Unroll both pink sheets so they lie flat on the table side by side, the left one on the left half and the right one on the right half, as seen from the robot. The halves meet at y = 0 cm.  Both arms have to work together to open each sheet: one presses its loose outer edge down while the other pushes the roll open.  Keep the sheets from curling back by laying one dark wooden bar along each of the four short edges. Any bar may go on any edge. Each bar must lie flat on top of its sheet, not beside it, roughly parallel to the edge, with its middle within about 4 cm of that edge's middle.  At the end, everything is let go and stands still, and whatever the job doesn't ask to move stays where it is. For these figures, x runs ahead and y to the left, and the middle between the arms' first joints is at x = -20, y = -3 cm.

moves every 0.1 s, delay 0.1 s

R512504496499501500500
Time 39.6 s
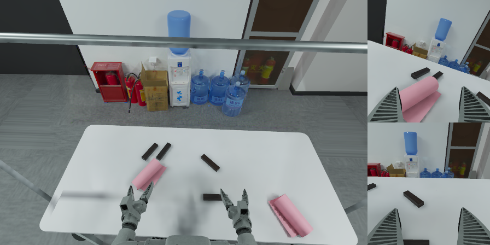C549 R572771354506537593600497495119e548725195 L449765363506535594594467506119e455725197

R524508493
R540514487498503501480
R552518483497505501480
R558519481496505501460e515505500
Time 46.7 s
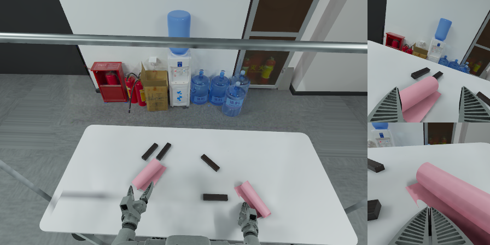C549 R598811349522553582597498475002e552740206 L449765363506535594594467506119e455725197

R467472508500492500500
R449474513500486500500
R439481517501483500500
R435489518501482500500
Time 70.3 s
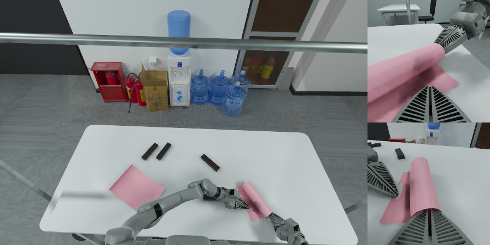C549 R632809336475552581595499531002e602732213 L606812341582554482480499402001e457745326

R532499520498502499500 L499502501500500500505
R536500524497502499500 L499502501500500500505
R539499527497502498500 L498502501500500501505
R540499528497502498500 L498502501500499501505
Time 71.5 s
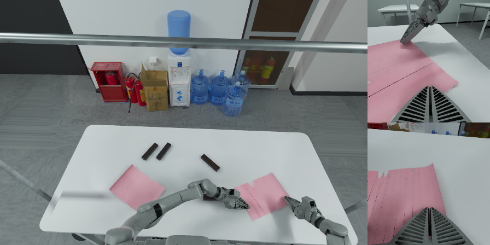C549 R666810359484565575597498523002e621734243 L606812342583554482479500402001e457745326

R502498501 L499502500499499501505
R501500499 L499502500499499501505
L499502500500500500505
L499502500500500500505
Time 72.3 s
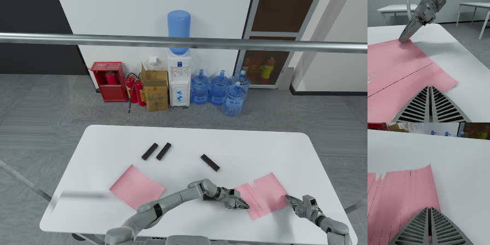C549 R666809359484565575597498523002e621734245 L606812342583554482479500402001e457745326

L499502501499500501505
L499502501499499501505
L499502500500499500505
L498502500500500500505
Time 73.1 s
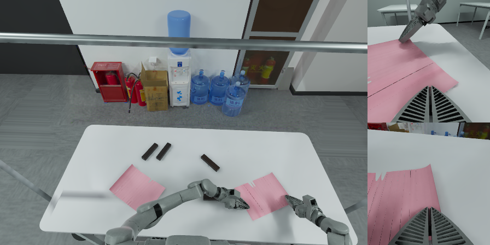C549 R666809359484565575597498523002e621733243 L606812342583554483480500402001e456745325

R494484496 L486480504499498500505
R484478492500498500505 L469474516500494499507
R477474488500496501505 L455474524500491499507
R468479490500493501510 L444484532500488500512
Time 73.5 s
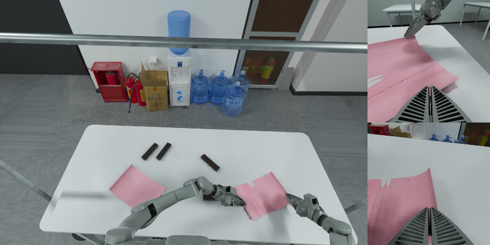C549 R663800358482563575597497525003e621731240 L597805346583554487485500401004e448746325

R461486493500490501509 L441491533499488500510
R458490497500488501513 L439496533499488500513
R458493500501487500510 L439498534500487500510e458505473
R457495502502486500514 L440499532499487499514e462504471
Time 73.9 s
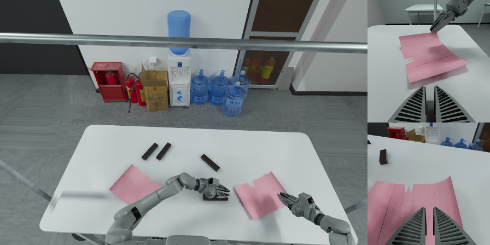C549 R646794356470562572592498540019e621728235 L571800365584554505505500400021e427747317

R456498502501486501510 L441501530499488499510
R457498503501486501514 L440499531499488500513
R456496503502486500510 L441497532500488500510
R456496502502487500514 L441497531500488499514
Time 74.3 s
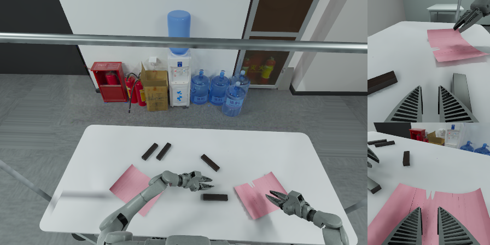C549 R631794357457561567584499555034e622728236 L550800378582554518521499402035e414747309

R455496501502487501510e506492505 L441498531500488499510
R456497501502486501514e507491507 L442497531500488499514
R456499499501486500510 L443496531500488499510e485497479
R456497499501487501514 L442496532500488499514e488498481
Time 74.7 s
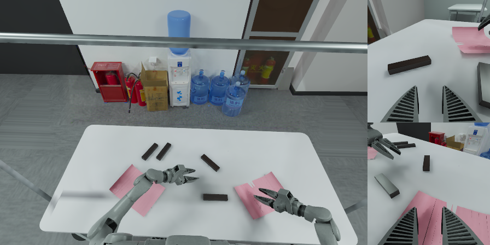C549 R612793357443559558571499571053e624726239 L522799395577554534541499409053e404744300

R455496500502487501510 L442498531500488500510
R455496500502487501508 L442497532500488499506
R455496500502487502500e508491515 L442496533500488499500
R455497500502487502500e508490517 L441496534500488499500
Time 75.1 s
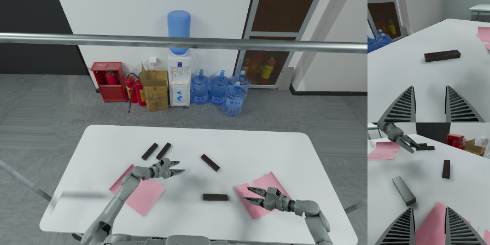C549 R595792357432556548557499582065e625725243 L498799410570554547556499417062e399742295

R457500499501487500500 L441495535501488499500
R457500501501487501500 L441495536501487499500
R456498502502487501500 L441494535501487499500
R459499504503488501500 L441494536501488499500
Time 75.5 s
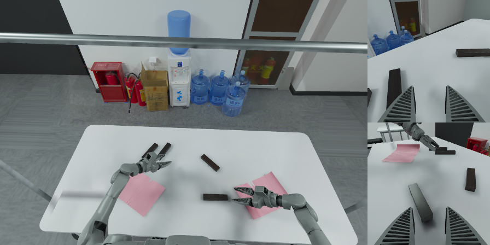C549 R580795356425555536543500590065e628724250 L477799423561555557569499427062e397740294

R458500503503488502500e499509525 L440493537501488499500
R462501505503488501500e495517524 L444493536501488499500
R464500509503489501500 L448494534501489499500e504499511
R476502510503493501500 L462498526502492499500e505502509
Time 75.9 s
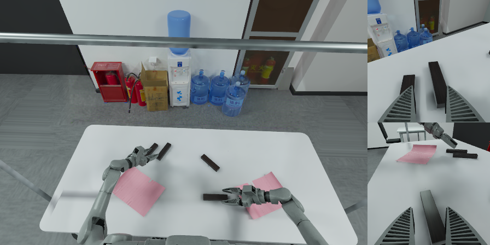C549 R564799354418553523527501596065e628727258 L453800437550555566580499440062e396738296

R486503511503496501500 L477503519502495499500
R493502506 L490501510501497499500
R498497505 L499496505
R500498502 L502495503
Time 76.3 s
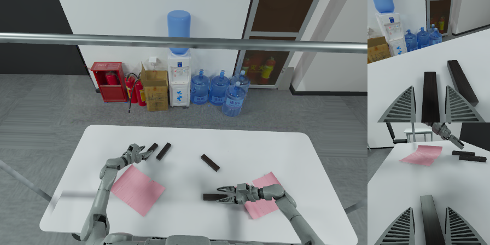C549 R558800357417552519522499598065e626732264 L444802443546555570584499446062e398739299

L502495503
L501495503
L501495502
L501496501
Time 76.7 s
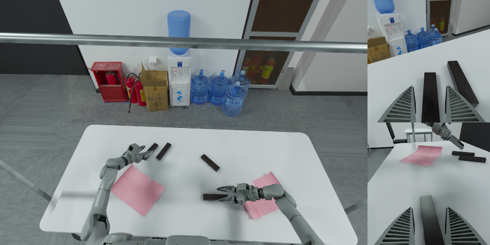C549 R558800357417552519522499598065e626732264 L444801444546555570584499446062e398739299

L501497501
L501498501
L501498501
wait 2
R494515501 L503514505
R488530502 L506529510
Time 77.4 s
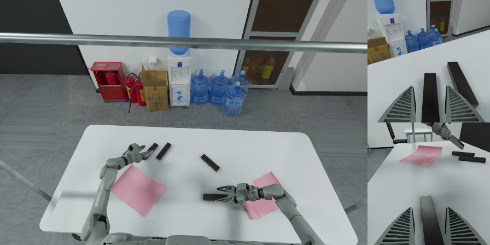C549 R558801357417552519522499598065e625732264 L445801444546554571584499446062e398739300

R490524504 L505529507
R495512506 L502518505
R498507503 L500510502
R499504501 L500506500
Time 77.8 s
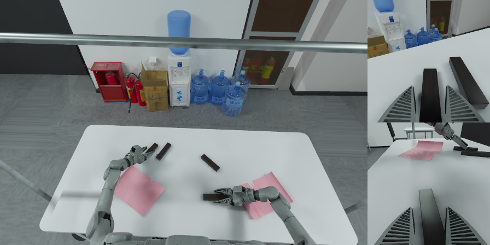C549 R555810358417552519522499598065e622738265 L446810447546553571584498446062e402741303

R499502500500501500460e504494501 L499504499500501501461
R499502499500500500460e504494500 L499504499500501501461
R501500500500500499478 L500502499500501500480
R500500500500500500484 L500502499500500500487
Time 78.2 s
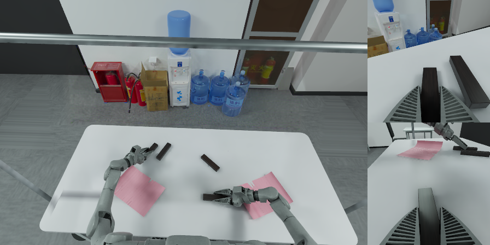C549 R555810358417552520522498597040e622738266 L446810447547553571584499446037e402741303

R500501499500500500484 L500502499500500500487
R500501499500500500484 L500501499500500500487
hold
hold
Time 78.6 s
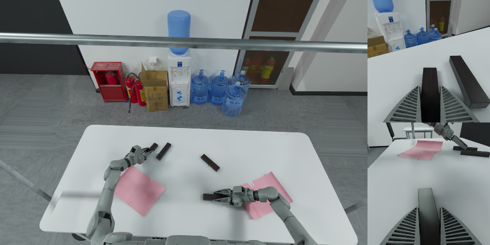C549 R555810358417552520522498598040e622737266 L446810447547553571584499446037e402741303

hold
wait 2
R501488501 L500487498
R502476502500501500490 L500474495
R512469509500508501490 L502464477
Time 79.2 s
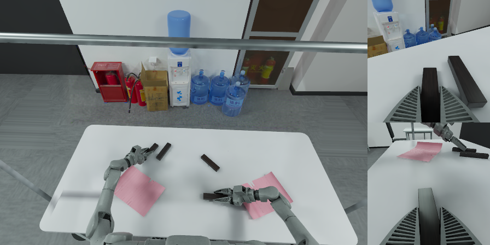C549 R555805359417551521523497597040e624734264 L447806446547553571584499445037e400741299

R522470513499514502490 L506464457
R533488509498520502490e503488464 L511482437
R539503505497524503490e493504453 L513497428
R542512495496527504490 L515505422
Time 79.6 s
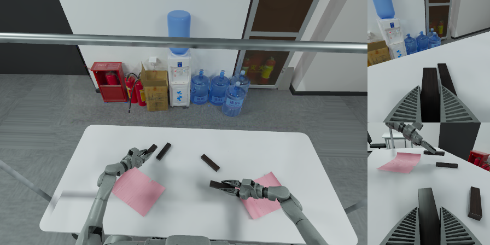C549 R568793369424547546549495587040e626727253 L448794426546552572584500446037e394741280

R543509493497528503490 L516505421
R543509487497528502490 L517505421
R544507483496528501490 L517505421
R544508477496528500490 L516505422
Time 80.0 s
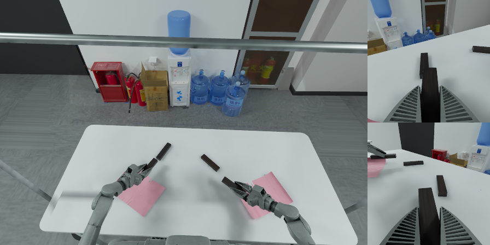C549 R584793368444545569577497564040e621727233 L451794400546553572584501446037e393740255

R542509473496528500490e469493443 L516504423
R538512469495525499490 L513508429
R535513469495522499490 L512511434499501500490
R524517475496514499490 L509514452
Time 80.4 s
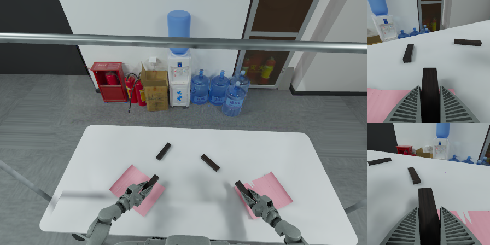C549 R601796358477550584596499528040e609724213 L456796368546553571584500445037e398732227

R515518483497508499490 L506517469e514490475
R506511492498504499490 L504510486e509499489
R502503497 L500502496
R499501498
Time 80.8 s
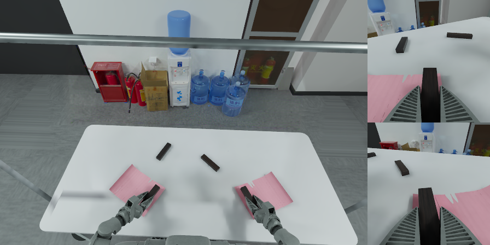C549 R604800354483552584598498520040e605723208 L457801360547554570583500445037e402727219

R500502499
L500498501
R500502499 L500498501
hold
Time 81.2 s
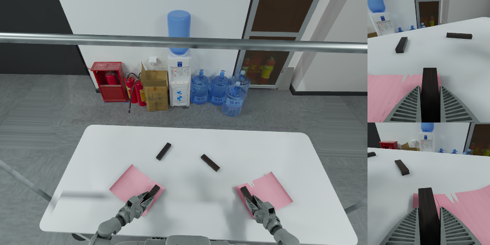C549 R604800354483552584598498520040e604723208 L457801360547554570583500445037e402727218

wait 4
R496514498500502500490 L502514499
R491529496500505500490 L505529496
R496519500501504500490 L503524497
R502505504 L499510501
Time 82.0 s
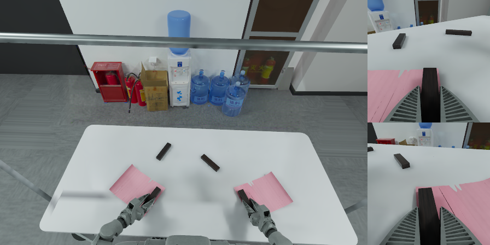C549 R601809352486553584599499517040e602725207 L458808358547554570583499445037e403729219

R503502503 L500505502
R502504502 L501506500
R502502502501501500516 L500504500500500500519
R503501501501501500516 L500502500500500500519
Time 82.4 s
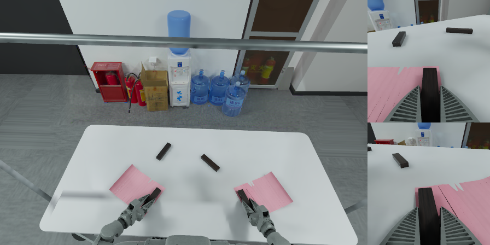C549 R601810353487552584599498516042e601727208 L458809359547553570583499445040e403730220

R503500500500500500513 L501502500500500500515
R502499501
hold
hold
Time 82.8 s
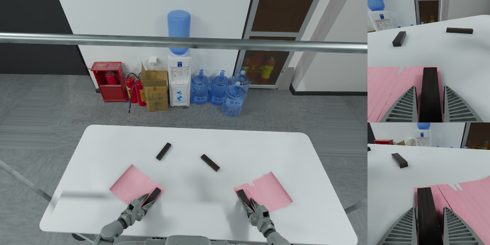C549 R602810353487552584599498516054e601727208 L458810359547553570583499445054e403730220

hold
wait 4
R499487499 L498486501
R499473499 L497472501
R481470516499494500500 L503468523499500500500
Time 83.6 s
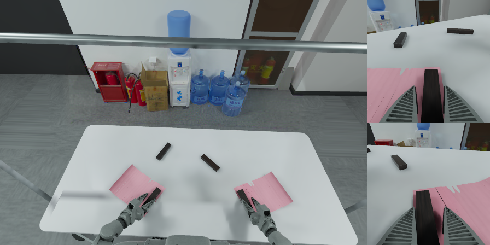C549 R602806353487552584599498516054e603726209 L457806360546553571584500445054e402731221

R468474533498490500500 L509472545497500500500
R458480549499488499505 L509477566499499501505
R455488555499487499505 L511485573500499502505
R455491558499486499505 L509489575499500502506
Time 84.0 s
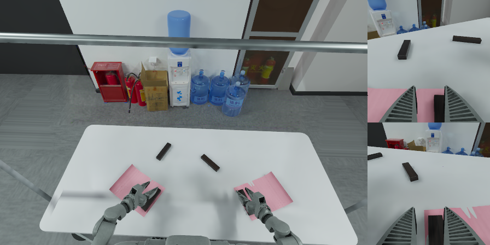C549 R591798366476555580596500528057e612727220 L461799377545556569584498446057e399738237

R460491560500487498500 L506487577499499502500
R463489559500488497500e520508575 L504487575500499502505
R466486557501488497500e515504574 L504486570500499501500
R472484553502490497500 L502488561
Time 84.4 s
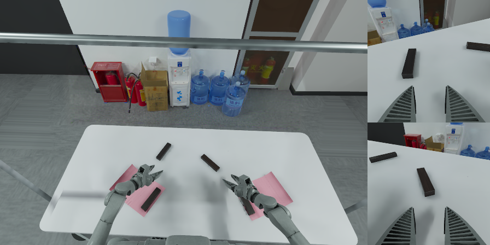C549 R573799386463558572589501545060e623731247 L466798405543559568585499447062e398747268

R478483549502491497500 L502490554500499501500
R479484547502492498500 L502494549
R479482548503493499500e485519551 L501494549499498501500
R477484549503492499500e478524550 L503497549
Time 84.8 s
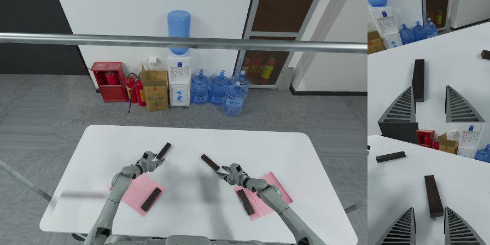C549 R563799403454561565581499558060e623734273 L468797428542561567585499448063e402746292

R471490546502492500500 L504499550499499500500
R478494539502495500500 L503504539
R484500529502496500500 L502506528
R492502514 L502505513
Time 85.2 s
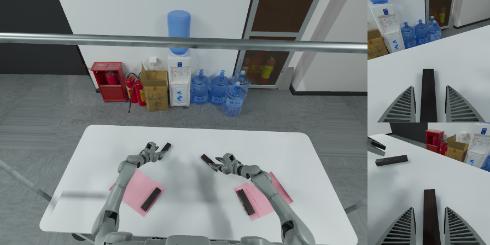C549 R555800415450562560576499565060e617740287 L469800442540562567586499449063e406744305

R496496508 L502500505
R498497503 L501498501
R498499501
R498499501
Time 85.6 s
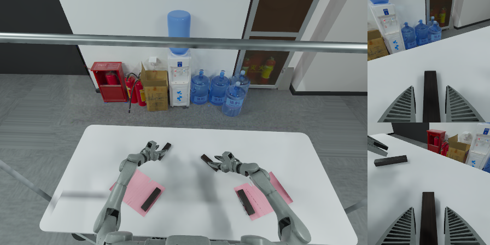C549 R554800418449561560575499566060e615741290 L470801444541562567586499449063e407743308

R498499501
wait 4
R495515504 L503515505
R491530508 L506530510
R492525507 L506528507
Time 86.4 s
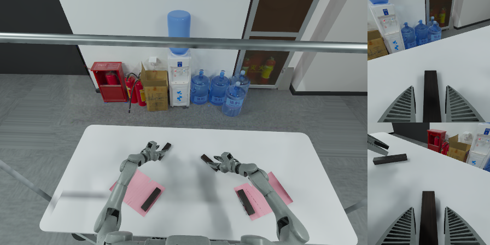C549 R553804419449561560575498566060e613743291 L470804446541562567586499449063e408743308

R496514505 L503516505
R499507502 L502508502
R500503501 L502504500
R500501500500500500463 L501502500500499501461
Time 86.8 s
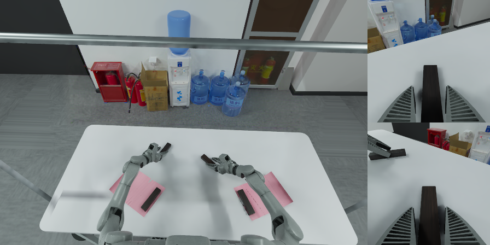C549 R552810421449561560575498566060e610746292 L472810447541562567586499449063e411744310

R500500500500500500463 L500502500500499501461
R500500500500500500482 L501502499499500500480
R500500500500500500486 L500502498499500500488
R500500500500500500486 L500502499500500500488
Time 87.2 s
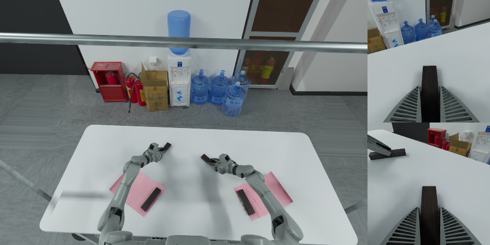C549 R552810421448561560575498566039e610746292 L472810448540562568586499449036e411745310

R500500500500500500486 L500502499500500500488
hold
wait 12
R503487499 L499491498
R505474498 L498481497
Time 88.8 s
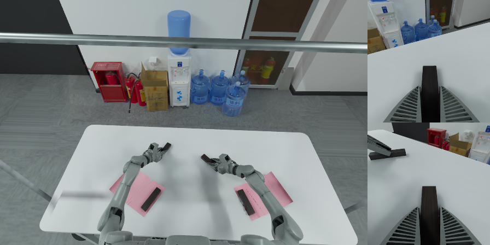C549 R552809420448561560575498566038e612744290 L472810447541562567586499449036e410744309

R524467488500503500490 L489468490
R541469478500506500490 L482462481
R555488468499507498490 L474475469
R559503462498506498490 L470488461500502500490
